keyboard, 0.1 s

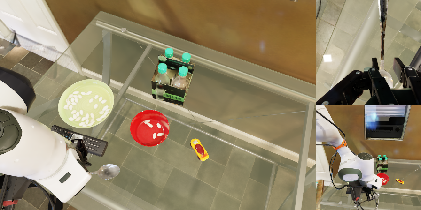R -203 593 92, 4 100 1, -4 -1 100, 30. Camera 633, 0 89 45, 100 0 0

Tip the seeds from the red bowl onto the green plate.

> d12 r4 w5 i1 e2 l2 x1
